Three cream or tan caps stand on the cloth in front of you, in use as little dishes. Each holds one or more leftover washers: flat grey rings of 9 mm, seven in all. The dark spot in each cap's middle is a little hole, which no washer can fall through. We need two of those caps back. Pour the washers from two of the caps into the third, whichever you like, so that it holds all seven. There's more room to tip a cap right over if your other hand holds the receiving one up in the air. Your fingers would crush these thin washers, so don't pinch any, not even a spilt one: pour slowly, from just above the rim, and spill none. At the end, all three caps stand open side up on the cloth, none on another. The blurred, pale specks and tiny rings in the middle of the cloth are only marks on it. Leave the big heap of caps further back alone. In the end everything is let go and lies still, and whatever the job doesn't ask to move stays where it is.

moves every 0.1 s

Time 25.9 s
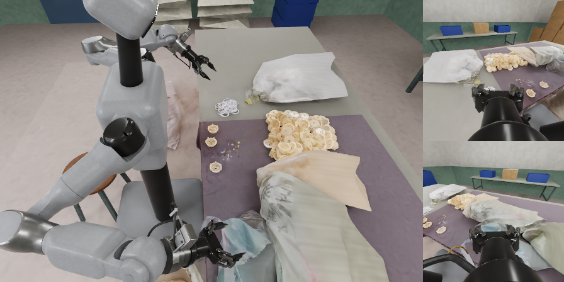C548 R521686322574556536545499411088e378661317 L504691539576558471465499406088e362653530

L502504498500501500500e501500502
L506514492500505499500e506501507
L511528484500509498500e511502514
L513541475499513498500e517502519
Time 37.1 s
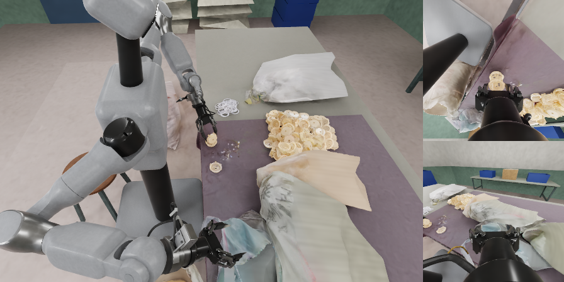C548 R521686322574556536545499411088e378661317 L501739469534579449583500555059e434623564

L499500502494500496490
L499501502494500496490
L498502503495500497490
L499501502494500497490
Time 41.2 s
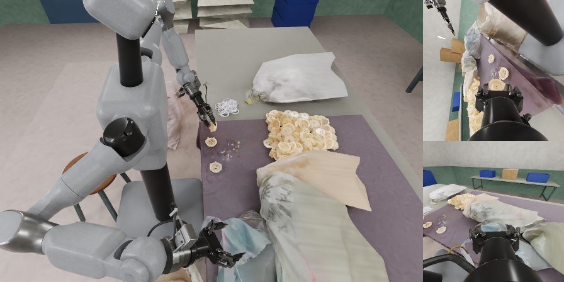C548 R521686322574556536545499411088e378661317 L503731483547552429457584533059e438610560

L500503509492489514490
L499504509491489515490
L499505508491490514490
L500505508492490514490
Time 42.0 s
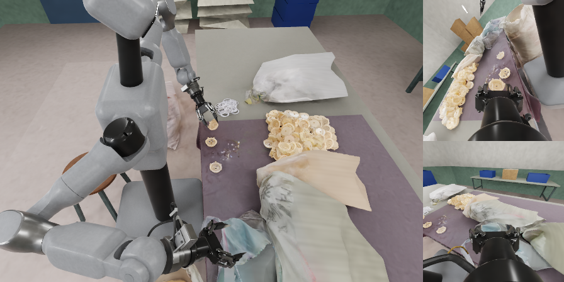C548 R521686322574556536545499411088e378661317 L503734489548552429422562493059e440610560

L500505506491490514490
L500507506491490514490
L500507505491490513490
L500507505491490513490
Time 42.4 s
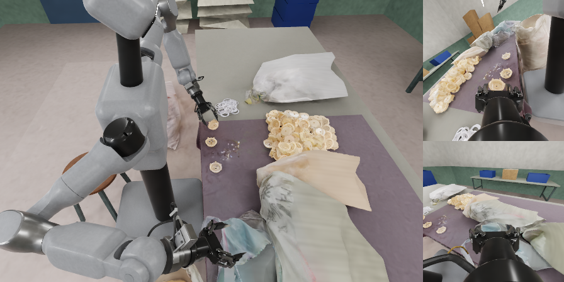C548 R521686322574556536545499411088e378661317 L504736491548552429414543473059e442612561

L500507504491490514490
L500507503491491514490
L499507503491491514490e491509504
L500508503492490514490e486511505
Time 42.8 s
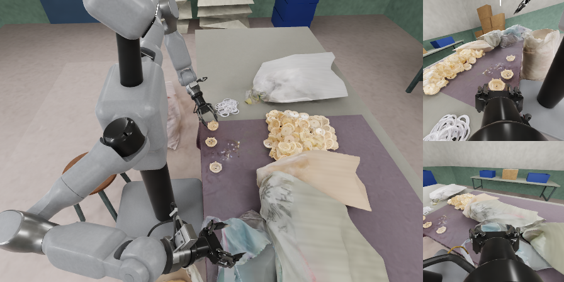C548 R521686322574556536545499411088e378661317 L503739492548552429413520456059e442614561

L502507503491489514490
L501509502492491512490
L500511502494493509490
L499511501497496505490e483517506
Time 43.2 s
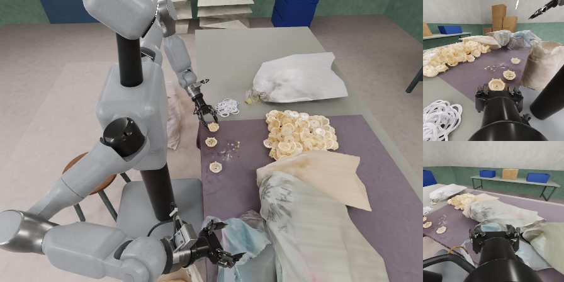C548 R521686322574556536545499411088e378661317 L504742493548552430417502445059e440618563

L499510501e480517505
L501506500
L501505501
L500503500500501500518
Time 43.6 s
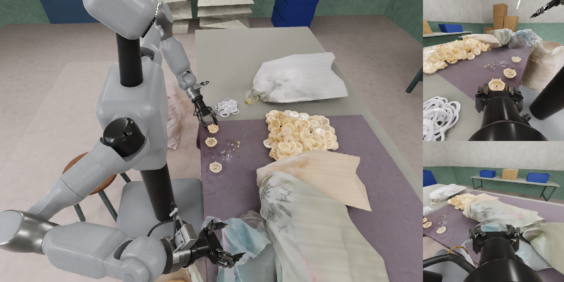C548 R521686322574556536545499411088e378661317 L504745493548552430417501444060e434623564

L500501500500501500518
L500500500500500500514
hold
hold
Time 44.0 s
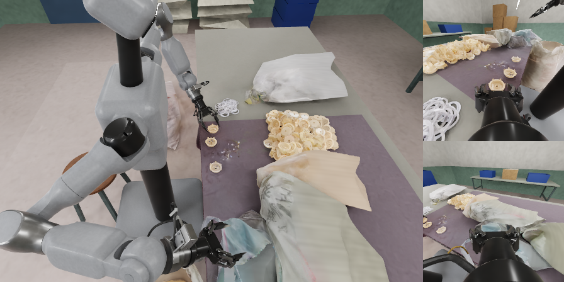C548 R521686322574556536545499411088e378661317 L504745493548552429417501444075e434623564

hold
hold
L499495502500500500512
L498489503500500500512
L497486504500500500509
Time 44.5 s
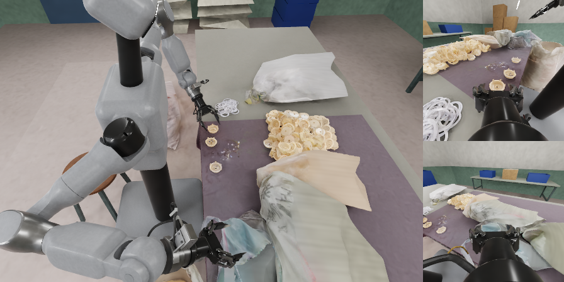C548 R521686322574556536545499411088e378661317 L503743494548552430417501444086e436620563

L496486503e501482496
L497486503e497484496
L498485503
L497485503
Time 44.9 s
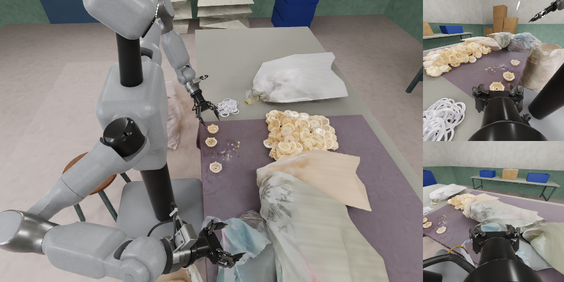C548 R521686322574556536545499411088e378661317 L502737496548552430417501444087e436613562

L496486503
L498491501e492492498
L499497500e490499501
hold
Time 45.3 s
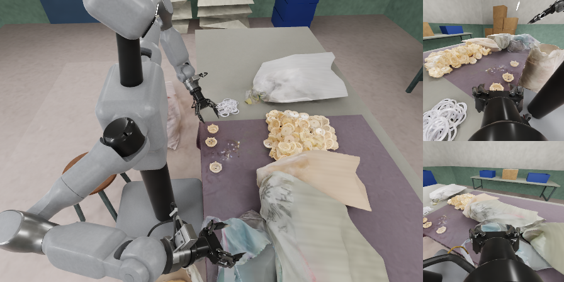C548 R521686322574556536545499411088e378661317 L502734497548552430417501444087e436610561

hold
hold
L501500499501500500500e502498499
L505500498502500500500e508495498
L510500495504499500500e517492495
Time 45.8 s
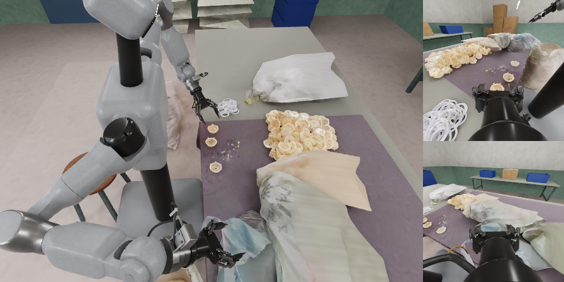C548 R521686322574556536545499411088e378661317 L503734496549554431418502443087e438608560

L514501491505499499500e526489493
L515503482506500499500e535490491
L514506472506500500500e543493489
L511506459504502500500e550499486
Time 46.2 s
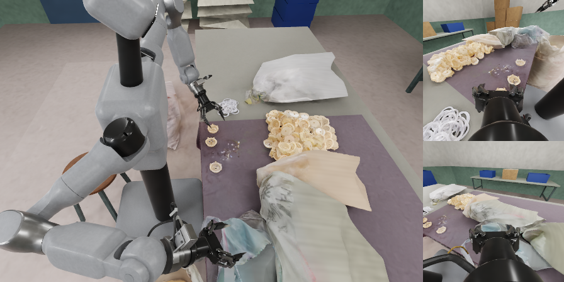C548 R521686322574556536545499411088e378661317 L510736490551559437419509442087e452606556

L506508447502503500500e555506484
L499509437500504500500e557515483
L490509428497505501500e556523482
L484507424495504502500e552530481
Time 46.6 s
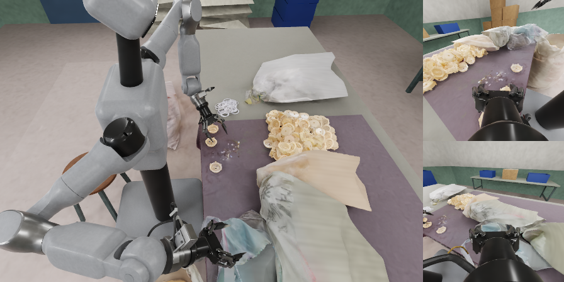C548 R521686322574556536545499411088e378661317 L512738470549559436417510445087e471609550

L478503425494504502500e546534481
L475499430493503502500e539535483
L476496441493502503500e530533485
L480495454494501503500e521527488
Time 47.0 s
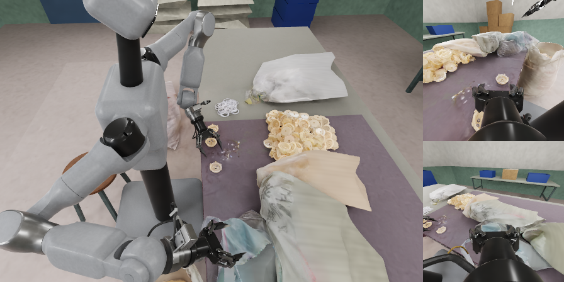C548 R521686322574556536545499411088e378661317 L504738442546554429415503447087e487623544

L487496472496501502500e513517492
L493499487e506508496
L499500497
hold
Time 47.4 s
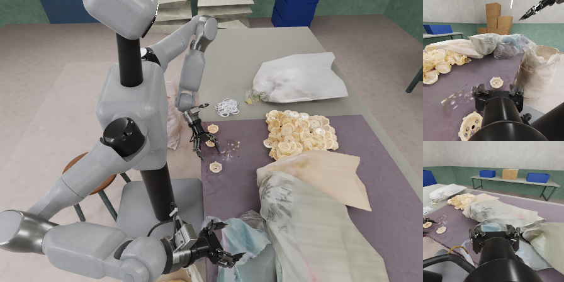C548 R521686322574556536545499411088e378661317 L501738437544553428415500448087e490627542

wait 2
L502503496
L504506493
L505509492500499500496
L505509492e500516502
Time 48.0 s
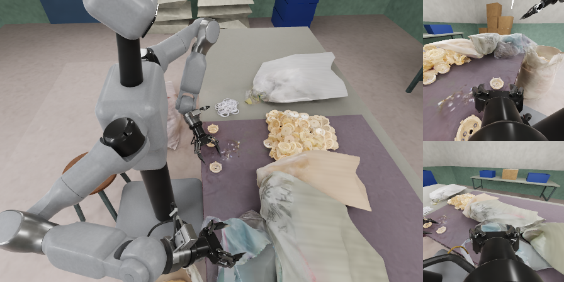C548 R521686322574556536545499411088e378661317 L503740434545553428415500447085e492630540

L504509492500500500494e499516503
L505508493
L505509493500500499495
L505509492
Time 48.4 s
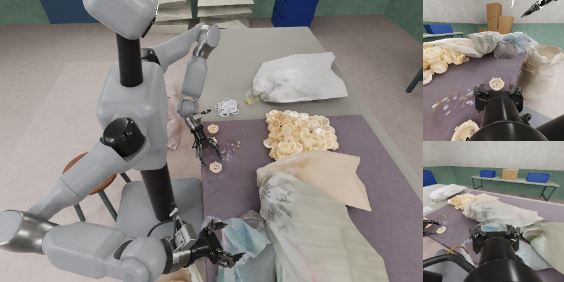C548 R521686322574556536545499411088e378661317 L505743431545552428415501447079e493635540

L505508491
L506507491
L505506494e502508499
L503505496e500507500
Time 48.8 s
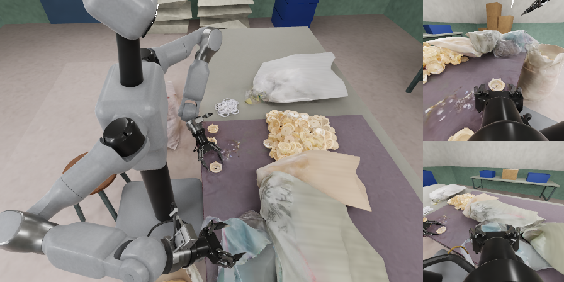C548 R521686322574556536545499411088e378661317 L506745428545552428415501447078e496638538

L502503498500500500471
L501501499501500500471
L501501500501500500480
L500500500500500500492
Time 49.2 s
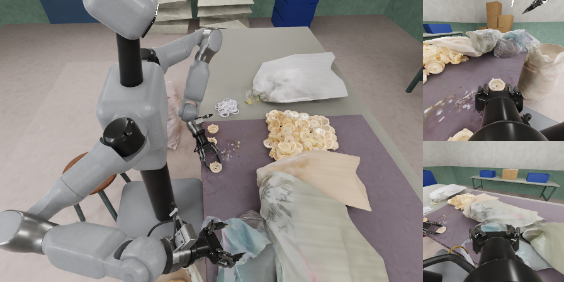C548 R521686322574556536545499411088e378661317 L507746428545553428415501447058e496639538

L500500500500500500492
L500500500500500500492
L500497500
L500493500
L500489500
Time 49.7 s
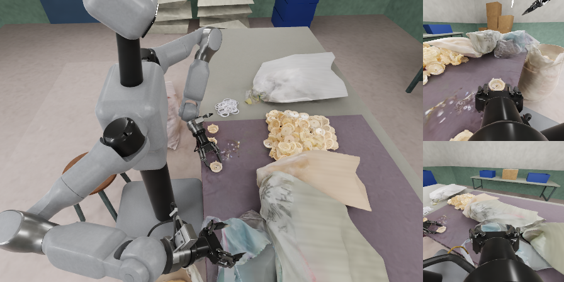C548 R521686322574556536545499411088e378661317 L507744428545552428415501447058e495637538

L499487500
L499491500
L499496500
hold
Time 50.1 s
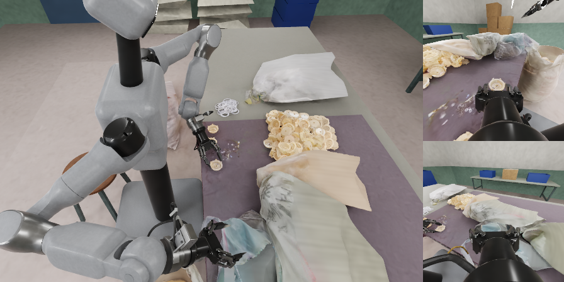C548 R521686322574556536545499411088e378661317 L507741427545552428415501447058e495634539

hold
L498501501
L498501501
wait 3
L499497503503507501490
L499494505507515502490
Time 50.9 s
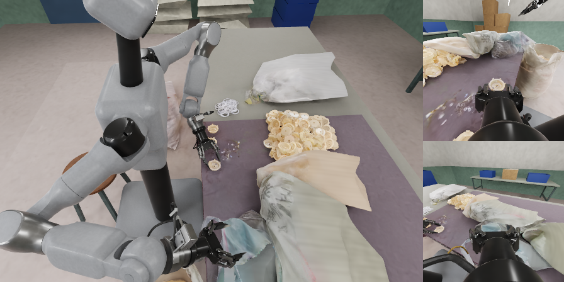C548 R521686322574556536545499411088e378661317 L505741428538556426411500454058e494630538

L505490508508517501490
L506490510509518500490
L505492512509518499490
L506492511509517498490
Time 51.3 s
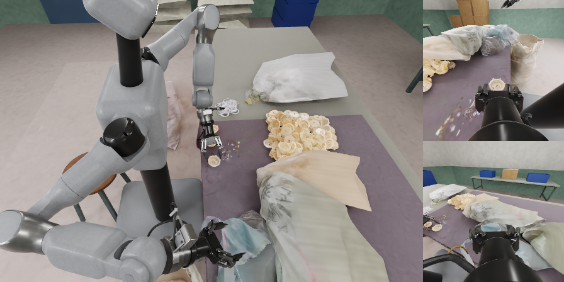C548 R521686322574556536545499411088e378661317 L504738431517565426402502479058e493612534

L505495512509517498490
L504495511508518498490
L505496512508518497490
L505496512509518497490
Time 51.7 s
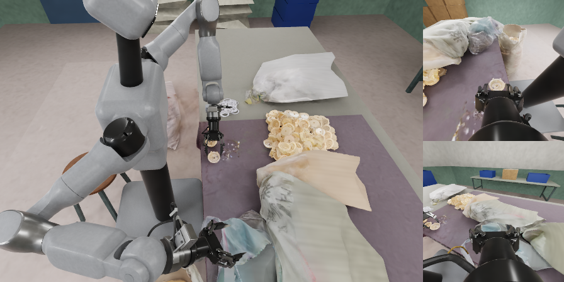C548 R521686322574556536545499411088e378661317 L503736436499573432400504505058e493601527

L504497512509518496490
L505496511508518495490
L504496511507518495490
L504496510507518495490
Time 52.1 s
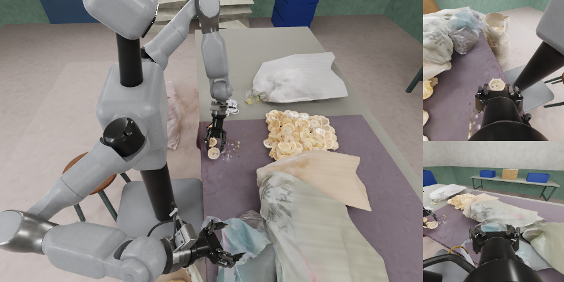C548 R521686322574556536545499411088e378661317 L503736440488580441404507529058e494594520

L503497509506518495490
L503497509506518494490
L503497510506518494490
L502497509505518494490
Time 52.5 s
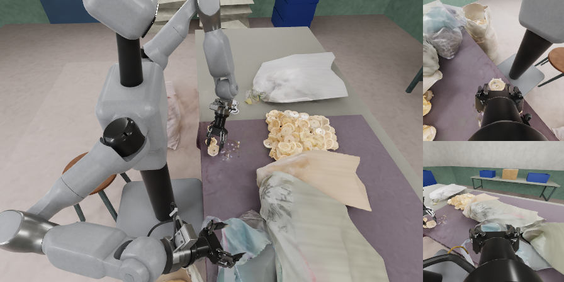C548 R521686322574556536545499411088e378661317 L502735446479587455418509556058e494588512

L503498509505518493490
L502498509505518493490
L501497508503519493490e497496498
L500498508502519493490e496498504
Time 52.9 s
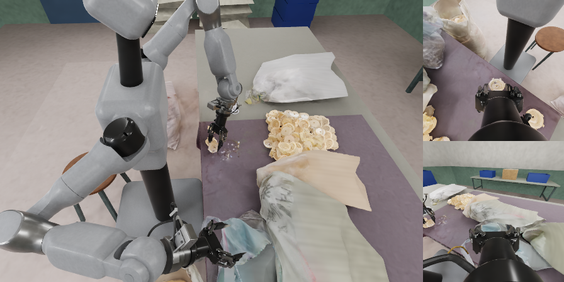C548 R521686322574556536545499411088e378661317 L502735451478592467437512576058e493585509

L500498507501518493490
L499498508500518493490
L499498508499518492490
L498499508499518492490
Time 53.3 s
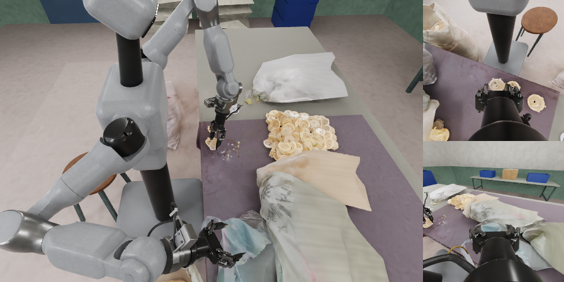C548 R521686322574556536545499411088e378661317 L502735455480594473461518590058e492584510

L497499509498518493490e493501515
L497500510497518494490e493503518
L498499507496517494490
L497500508497518494490
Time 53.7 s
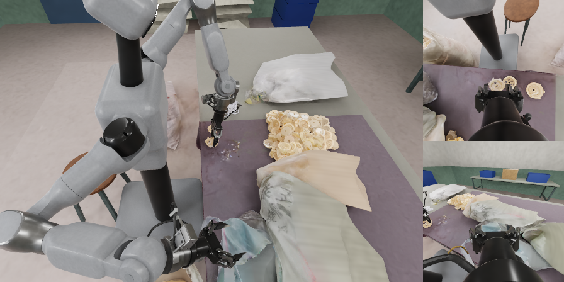C548 R521686322574556536545499411088e378661317 L502735459483595475488523597058e489585516

L498500508497518494490
L498500507496518494490
L498500505496518494490
L498500504497517495490
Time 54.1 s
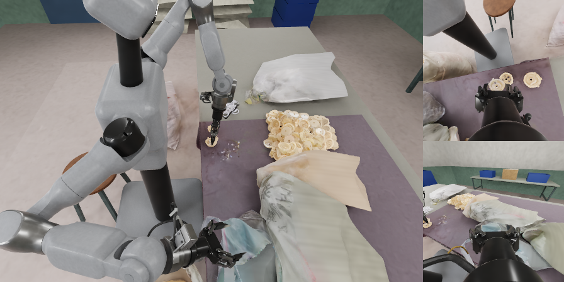C548 R521686322574556536545499411088e378661317 L502735462485596475517527595058e486586521

L498500503497518494490
L499500503497518493490
L497499502498518493490e496497502
L498499503498518493490e496495499
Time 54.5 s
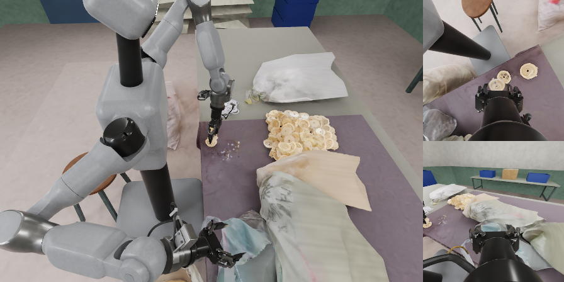C548 R521686322574556536545499411088e378661317 L501735464489596475544527585058e484587524

L499500505499517492490
L499501505499516492490
L498500503499517491490
L498500504499517490490
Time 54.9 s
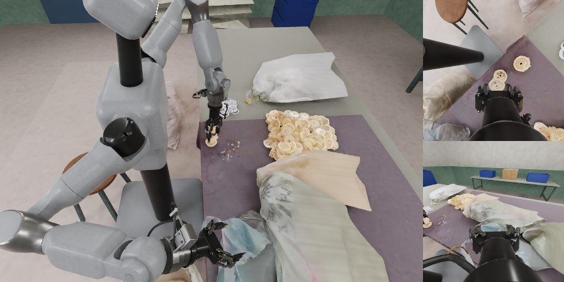C548 R521686322574556536545499411088e378661317 L502736466496597477568520571058e482586526

L497500504499516490490
L497501504500515490490
L497501504500516490490
L497501504499516490490
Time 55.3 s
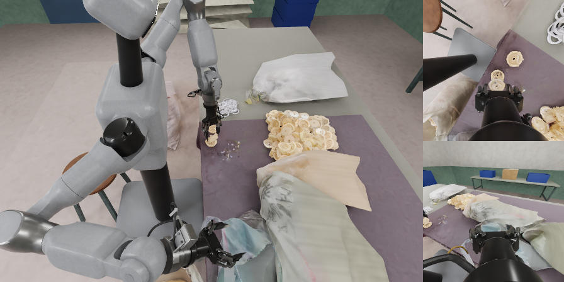C548 R521686322574556536545499411088e378661317 L502736467505597476585508552058e479585528

L498501504498516490490
L498501504499516491490
L498500503500509496490
L499500502
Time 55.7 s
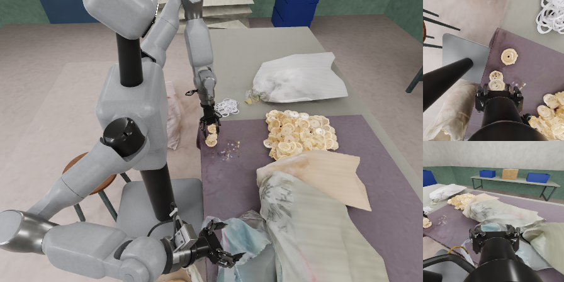C548 R521686322574556536545499411088e378661317 L501736468510596473593500537058e477585529

hold
hold
hold
L499502502493500497490
L497504503487500494490
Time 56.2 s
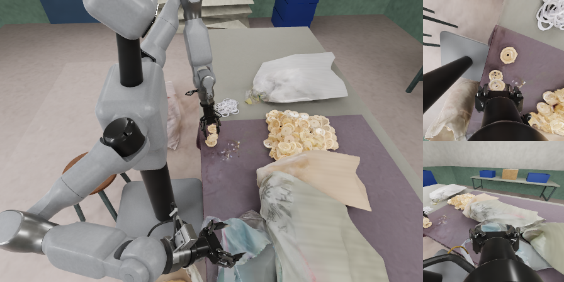C548 R521686322574556536545499411088e378661317 L501737468513593467594499535058e475587533

L494507507486498496490
L495506506487499496490
L499506507488499496490
L498506507490498497490
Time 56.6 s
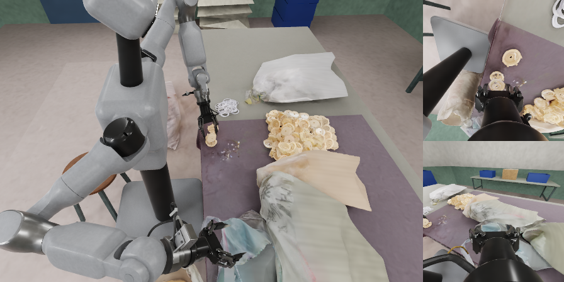C548 R521686322574556536545499411088e378661317 L500738469520584450593499536058e468594544

L499505506495498499490
L498503504495499499490
L499501501493500497490
L499502504493499498490
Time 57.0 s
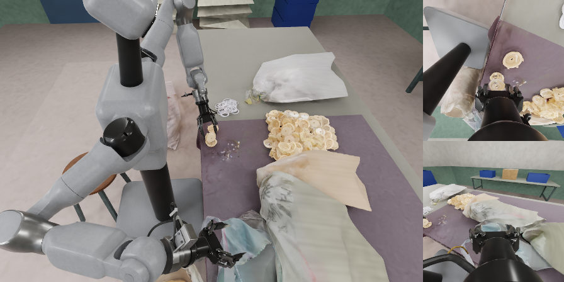C548 R521686322574556536545499411088e378661317 L499739470523579442593500536058e464598548

L500502503494499498490
L500502503494499498490
L499502503493499498490
L499502503494500498490
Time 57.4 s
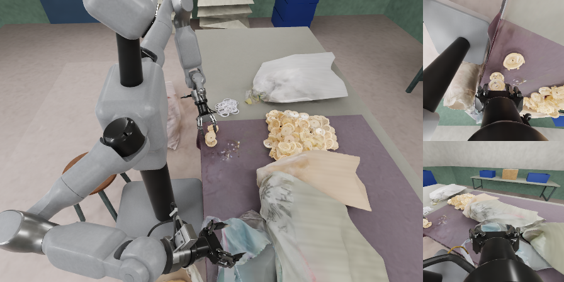C548 R521686322574556536545499411088e378661317 L499739470525572435593500536058e460603552

L500502503494500498490
L500502503493500497490
L499503504493499497490e476523518
L499503504492499497490e470527520
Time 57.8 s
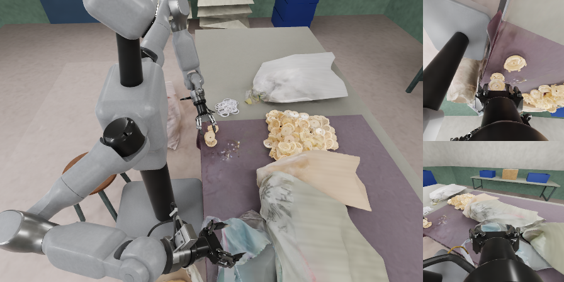C548 R521686322574556536545499411088e378661317 L499739471527565429593500536058e456609557

L502501503491499497490
L502502504492499497490
L501502503492499497490e468530514
L501501502496499498490e473522510
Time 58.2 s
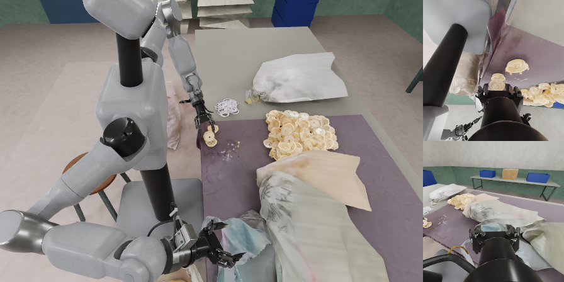C548 R521686322574556536545499411088e378661317 L498739471530554421593500536058e445619562

L505500502
L503499501
hold
hold
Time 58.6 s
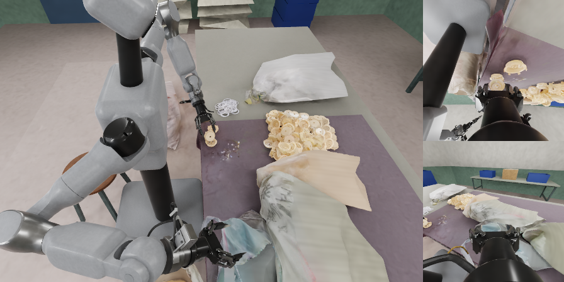C548 R521686322574556536545499411088e378661317 L499739472531554422593499537058e443621563

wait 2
L501497498497496506490
L501494497494491513490
L499493496493490515490e494498500
L498494495494490515490e490500501
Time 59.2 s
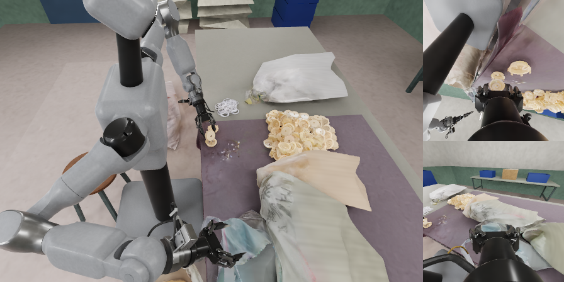C548 R521686322574556536545499411088e378661317 L499737471532553421586518547058e442620563

L501493493493489515490
L501493492493490514490
L500494492493490514490
L500494491493490515490
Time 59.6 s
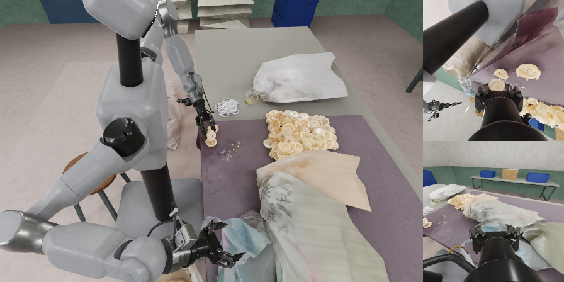C548 R521686322574556536545499411088e378661317 L500735468534552421571541557058e441620563

L499495491493490515490
L501494490493490514490
L501495489493490514490
L502495488493490514490
